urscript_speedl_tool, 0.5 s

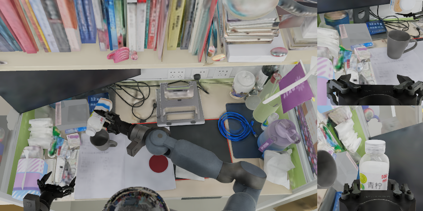R -253 1067 491, -87 18 46, -4 -96 29, 59. L -385 1156 270, 16 60 78, 98 -2 -19, 103. Camera 1260, 0 89 45, 100 0 0

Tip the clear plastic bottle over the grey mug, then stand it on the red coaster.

speedl(in_tool([0.004, -0.012, 0.000, -0.05, 0.01, -0.51]), a=5) # right
rq_move(208) # right
speedl(in_tool([0.000, 0.000, 0.000, 0.00, 0.00, 0.00]), a=5) # left
rq_move(0) # left
